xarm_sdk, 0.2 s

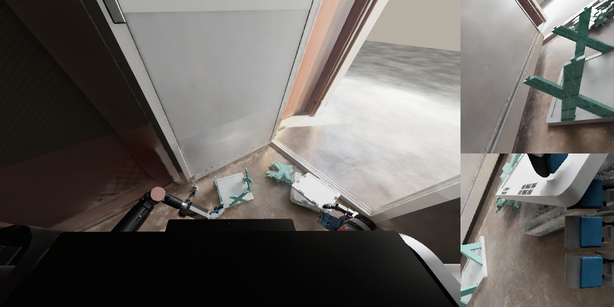R 414 -588 101, 71 67 -20, 33 -6 94, 10, tips -98 -72 131, -86 -91 121, -59 -104 114, -35 -121 112. L 463 177 167, 97 -18 -14, -22 -94 -27, 144, tips -104 36 147, -156 204 128, -127 222 126, -94 234 127. Base. Camera 130 -2 957, 66 0 -75, 0 -100 -1
right.set_servo_cartesian([413.7, -587.8, 100.9, 102.2, -15.1, 130.0])
right.set_gripper_position(59)
right.move_thumb(-98.1, -71.6, 131.4)
right.move_index(-86.2, -91.4, 121.2)
right.move_middle(-59.4, -104.3, 114.4)
right.move_ring(-35.0, -121.1, 111.8)
left.set_servo_cartesian([463.5, 177.3, 166.8, -117.5, -72.0, -74.4])
left.set_gripper_position(844)
left.move_thumb(-103.9, 35.6, 147.0)
left.move_index(-156.4, 203.9, 127.5)
left.move_middle(-126.9, 221.7, 126.1)
left.move_ring(-94.3, 234.0, 127.2)
base.move(0.0, 0.0, 0.0)

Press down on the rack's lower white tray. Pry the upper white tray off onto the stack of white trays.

right.set_servo_cartesian([407.1, -589.5, 88.8, 107.9, -20.5, 126.9])
right.set_gripper_position(118)
right.move_thumb(-98.2, -69.9, 132.6)
right.move_index(-90.8, -98.5, 127.2)
right.move_middle(-63.4, -111.2, 120.8)
right.move_ring(-38.8, -128.1, 118.3)
left.set_servo_cartesian([463.7, 177.4, 166.7, -117.3, -71.9, -74.5])
left.set_gripper_position(847)
left.move_thumb(-104.5, 35.5, 147.0)
left.move_index(-156.1, 203.5, 127.8)
left.move_middle(-126.8, 221.4, 126.2)
left.move_ring(-94.7, 234.7, 126.8)
